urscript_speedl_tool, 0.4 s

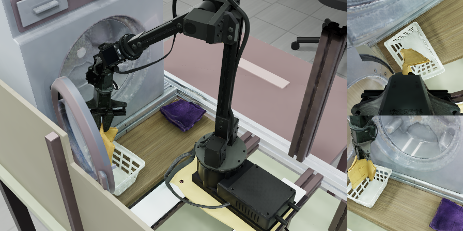R -152 639 650, -15 98 -14, 95 19 26, 9. Camera 805, 0 68 73, 100 0 0

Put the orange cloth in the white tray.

speedl(in_tool([0.004, -0.004, 0.025, -0.04, 0.02, 0.69]), a=5)
rq_move(255)
